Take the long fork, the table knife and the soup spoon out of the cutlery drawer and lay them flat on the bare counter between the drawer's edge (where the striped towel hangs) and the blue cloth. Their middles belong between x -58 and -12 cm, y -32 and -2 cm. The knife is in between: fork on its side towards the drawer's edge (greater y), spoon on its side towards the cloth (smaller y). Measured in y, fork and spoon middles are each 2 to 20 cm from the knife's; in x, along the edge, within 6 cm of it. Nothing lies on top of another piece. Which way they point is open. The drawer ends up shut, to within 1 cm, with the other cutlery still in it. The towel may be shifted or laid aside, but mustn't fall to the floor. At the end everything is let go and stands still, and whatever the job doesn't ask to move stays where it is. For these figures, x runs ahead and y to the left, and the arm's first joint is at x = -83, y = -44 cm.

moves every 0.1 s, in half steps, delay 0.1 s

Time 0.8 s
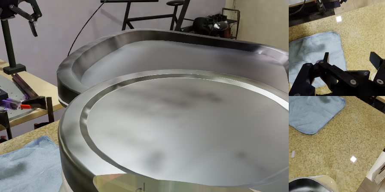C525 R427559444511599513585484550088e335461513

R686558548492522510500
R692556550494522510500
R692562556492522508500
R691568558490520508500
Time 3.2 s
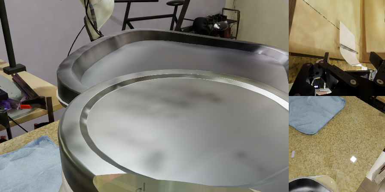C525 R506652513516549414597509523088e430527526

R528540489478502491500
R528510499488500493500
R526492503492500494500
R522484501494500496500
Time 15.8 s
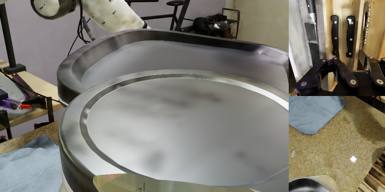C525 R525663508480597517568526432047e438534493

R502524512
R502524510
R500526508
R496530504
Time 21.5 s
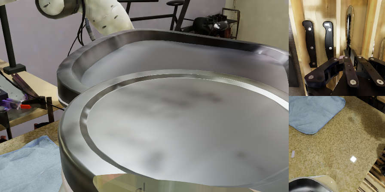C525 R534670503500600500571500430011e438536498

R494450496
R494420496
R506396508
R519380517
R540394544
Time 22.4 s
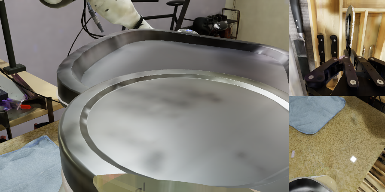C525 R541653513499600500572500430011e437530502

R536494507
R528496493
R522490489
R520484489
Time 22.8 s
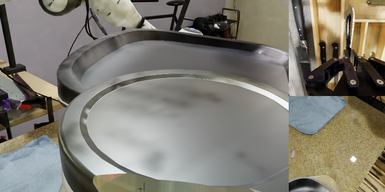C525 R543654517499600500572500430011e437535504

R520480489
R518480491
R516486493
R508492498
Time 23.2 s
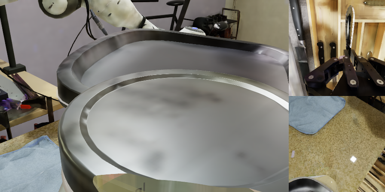C525 R545652515499600500571500430011e437537503

R504500502
R500502504
R498502504
R498502504
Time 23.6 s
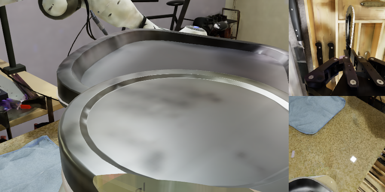C525 R546652515499600500571500430011e438537503

R498498504
R498498504
R498498504
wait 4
R498484498500492500490
R498470498500486500490
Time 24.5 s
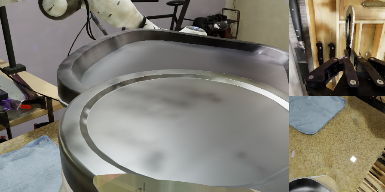C525 R546652515499600500571500430011e438537503

R496426496500466500490
R492388494502448500490
R477352487502428502490
R463328478502416504490
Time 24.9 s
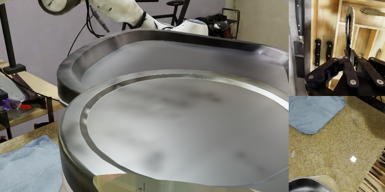C525 R548644516502600499583498444011e437531502

R422360441500410506490
R382402411500410508490
R345454378500410508490
R326486361500410506490
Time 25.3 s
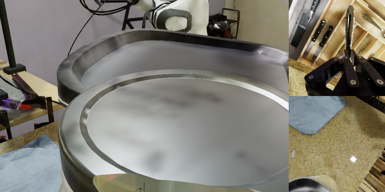C525 R544624508502600499599498485011e434511496

R314502356500408504490
R310500356502408502490
R312494362502408500490
R316488363502410500490
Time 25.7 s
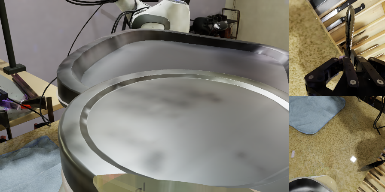C525 R523626485499600499595501532011e425494483

R337496379500422498490
R356504396500434498490
R393522430500456498490
R424534459502474498490
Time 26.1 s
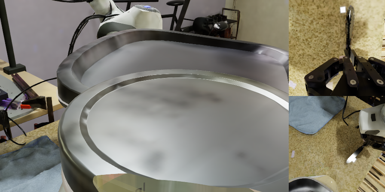C525 R502627465499600500576501565011e416485473

R457530484502486498490
R478524497502494496490e502502504
R492518498e506504506
R496518496
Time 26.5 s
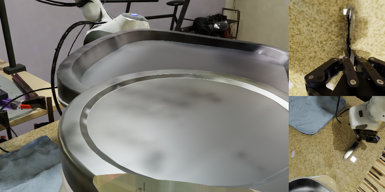C525 R495632463498600500570501572011e414484470

R498518494
R498518492
R498516490
R498512490
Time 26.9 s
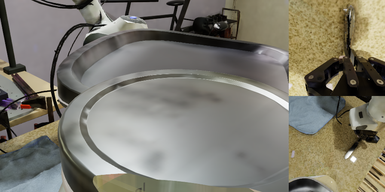C525 R495633463499600500569500572011e415485470

R500510490
R500506490
R500506490
R500506490
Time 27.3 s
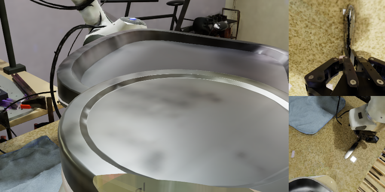C525 R495634463499600500569500572011e415485470

R500506494
R498504498
hold
hold
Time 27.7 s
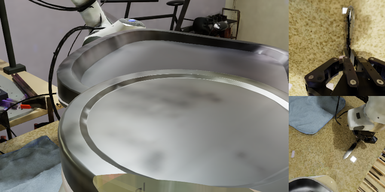C525 R495635462500600500570500572011e416485470

R498498500500500500518
R500498500500500500518
R498480500500500500518
R498464500500500502508
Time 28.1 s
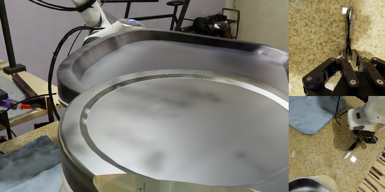C525 R495635462500600500570500572024e416485470

R510442504500506498500
R520424507500514498500
R549436516502536494500
R573454525504554490500
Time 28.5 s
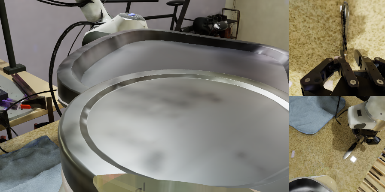C525 R499629462504600501572497569028e415484472

R607478534505574486500
R634494535507588480500
R656508534507598476500
R666520533509600474500
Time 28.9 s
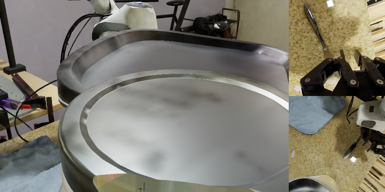C525 R513623466513599500591488539028e417484477

R671526531509602474500
R675526531509602474500
R671536525509600474500
R667548521507598474500
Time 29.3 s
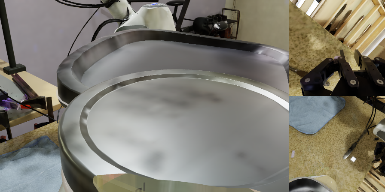C525 R535624472526596495596474489028e425494487

R640582504507584478500
R614612491505572480500
R583638477503558486500
R567648467504548488500
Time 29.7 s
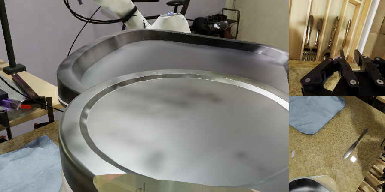C525 R552631474533593486580465452028e433511497

R553626472502536490500
R545598478502526490500
R536560489502518492500
R530532497502512494500
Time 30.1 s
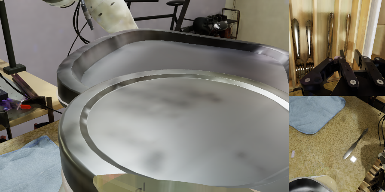C525 R557648470534592480570462440028e438529498

R522516499504508496500
R514510499504508498500
R508512498504508500500
R504514496502508502500
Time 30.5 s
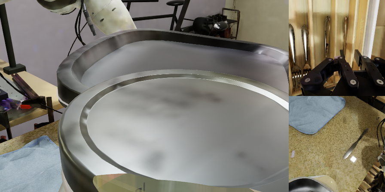C525 R560649470536591480568460438028e438534498

R500516496502506502500
R500514496
R500508496
hold
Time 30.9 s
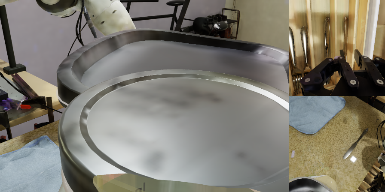C525 R560651470535591480566460436028e438536498

hold
R498496500
R498498502
R496500504
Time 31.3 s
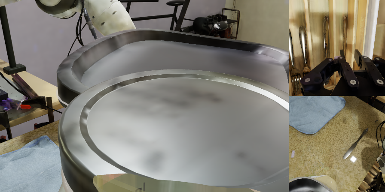C525 R561651469535592479566461436028e438537497

R496500504
R496500504
R496498504
R496498502
hold
R496498500
R496498500
R498510490498500502488
R501522480498502502488
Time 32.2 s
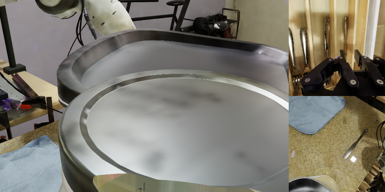C525 R560652470535592480566461436027e438537497

R507548464496504504491
R516572451496504504500
R524576455
R533574465
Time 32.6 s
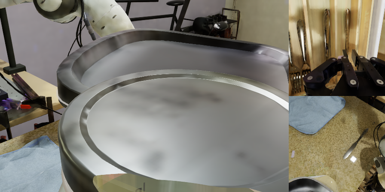C525 R559657465530593479566464435016e438542495

R533560479496500494500
R532546489496500492500
R524534499498498492500
R518528505498498494500
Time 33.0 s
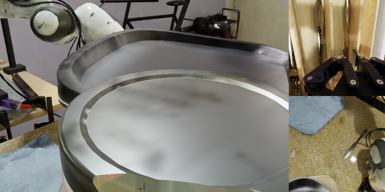C525 R561665460529593478566464434016e436556489

R510526508496498494500e477568485
R506526506496498494500e480556489
R504520508498498494500
R506514508
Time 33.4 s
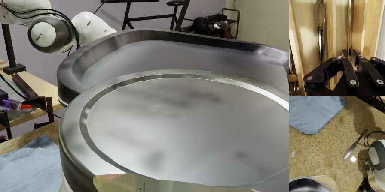C525 R561667460530593477566463435016e434562487

R506510506e488530494
R508510506
R508510506e488530494
R508510506
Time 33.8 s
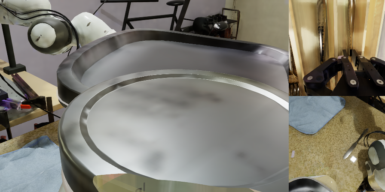C525 R561668460530593477566463435016e434563487

R506510506
R504508506
R500508506
R498508504
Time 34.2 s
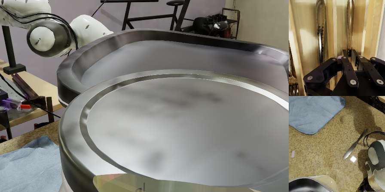C525 R562668461532592477566462435016e433565487

R498508502e496510500
R498508502e496510500
R496508502
R496510500
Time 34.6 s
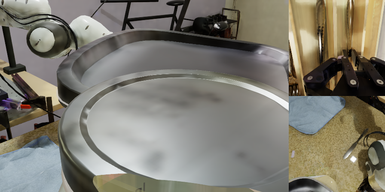C525 R563668461532592478565461435016e433566487

R494510500e498506500
R494510500
R494510498
R494510498498502500484
R494510498498502500484
R494508498498500502486
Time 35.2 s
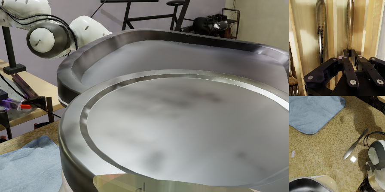C525 R563668461533592477565461435011e432566487

R494506500500500502492
R492494504500500502492
R492482506500500502492
R483456517
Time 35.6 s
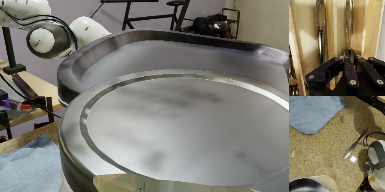C525 R563668461534591477565460435009e433565487

R471430523
R470408541500502508492
R472388557500502510492
R495396582500504510492
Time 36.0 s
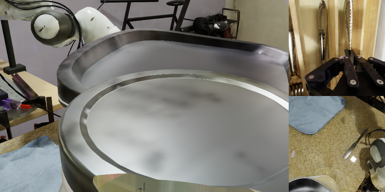C525 R563664464536590477565458436009e436556491

R514416602502504508492
R516442589502504510492
R517462569500504508492
R511470534500504506492
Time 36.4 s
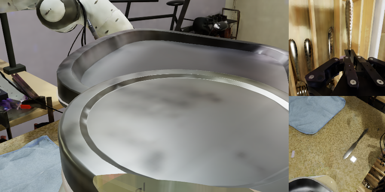C525 R566655479534591478566460436009e437548498

R510476510
R506482498
R504482496
R504482498
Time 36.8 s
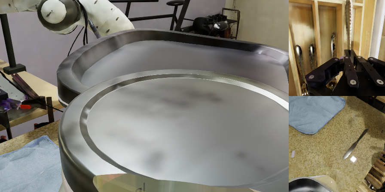C525 R567654481533591477565460436009e437550499

R504480500
R504480500
R502486502
R498492502
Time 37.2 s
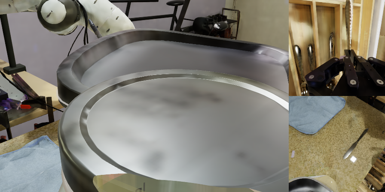C525 R568652481533592477565460436009e437550499

R496496502
R496498500
R496498500
R496498500
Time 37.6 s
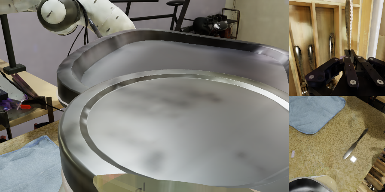C525 R568652481532592477565461435009e437550499

R496498500
R496498500
R496498500
R496498500
R496500500
R496500502
R496502502
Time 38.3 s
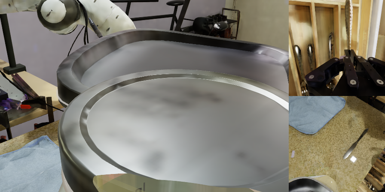C525 R568651481532592477565461435009e437549499

R498502504
R500500504
R500500504
hold
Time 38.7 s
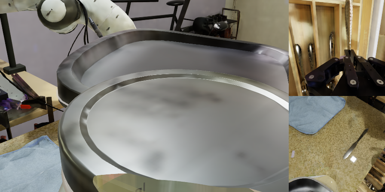C525 R567652481532592477565461435009e437549499

hold
hold
hold
R500488502500494500492
R496476504500488500492
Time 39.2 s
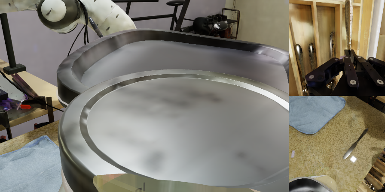C525 R567651481531592477566461435008e437548499

R488442510500472500492
R481412515502458502492
R465374521502440504492
R449344524502426506492
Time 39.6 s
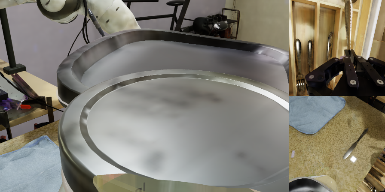C525 R568644482535592481574461446008e437538499

R416356511500416508492
R388378497500410508492
R349426474498402508492
R324464455496398508492
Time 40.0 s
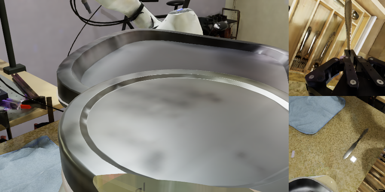C525 R560625485536593498591464480008e434512491

R311486440496396506492
R311492432496396502492
R323490431496400500492
R335488431496406500492e405438386
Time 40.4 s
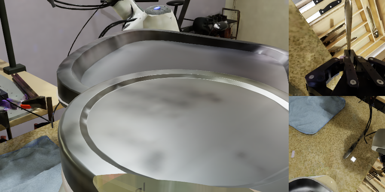C525 R534623480527595517590468531008e423495471

R363502438496422500492
R388514443496438500492
R428528451496462500492
R458536458498480500492
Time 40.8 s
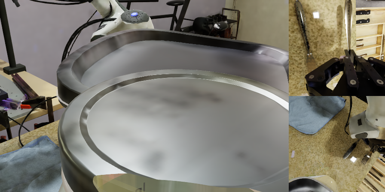C525 R514624473519595526572469562008e413489458

R487532465498492500492
R507526470
R519522471
R523522467498504496492
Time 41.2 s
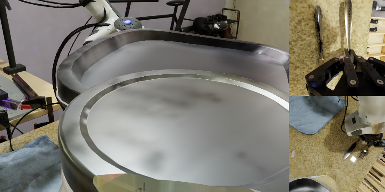C525 R506629472514595528565470569008e411489455

R525520467498506496492
R527520465498506494492
R528518463496506494492
R530516461496506494492
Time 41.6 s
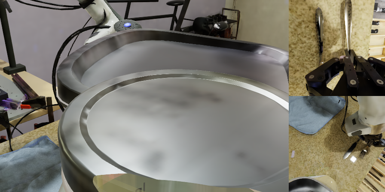C525 R505630473514595528565470569008e411490455

R530514461496506494492
R530512459496506494492
R530512459496506494492
R530512459496506494492
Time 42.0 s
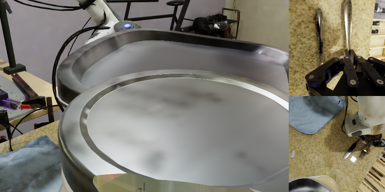C525 R505631473514595528565470570008e412491454

R527512465498506496492
R521508477500506498492
R516506489
R508502498
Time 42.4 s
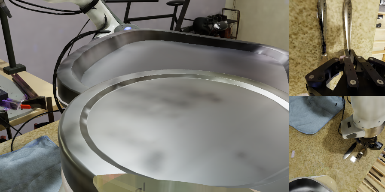C525 R508632468516595527565469569008e412493453

R502498504
R498496506
R498494506
R498494506
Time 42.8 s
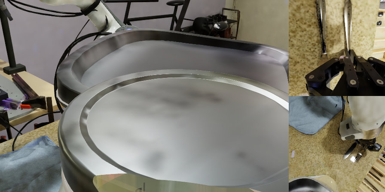C525 R509633467517595527566469568008e413494452

R496496506
R496496504
R496496502
R494498500
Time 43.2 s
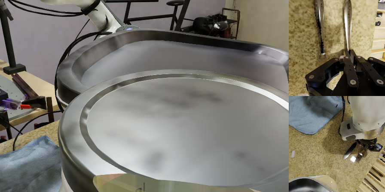C525 R509633468517595527566469568008e413494452

R494498500
R494498500
R494498500498500500520
R494498500498500500520
R492478494498500500520
R490458488498500500510
